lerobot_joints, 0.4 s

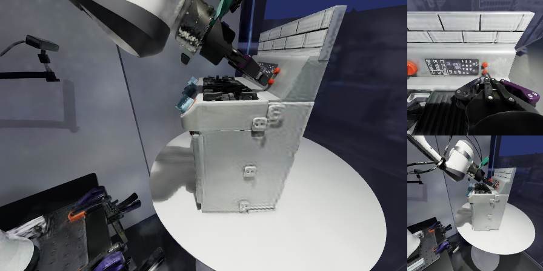R joints -34 -4 20 -131 -93 161 -69, 618 -154 397, 67 -52 -53, -62 -78 -1, 0. Camera 266 -362 454, 54 69 -48, 78 -62 -2
{"j1.pos": -33.6, "j2.pos": -4.5, "j3.pos": 20.3, "j4.pos": -130.9, "j5.pos": -93.0, "j6.pos": 160.6, "j7.pos": -69.2, "grip.pos": 0}

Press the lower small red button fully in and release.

{"j1.pos": -33.6, "j2.pos": -2.5, "j3.pos": 20.3, "j4.pos": -128.9, "j5.pos": -95.0, "j6.pos": 159.9, "j7.pos": -68.3, "grip.pos": 1}
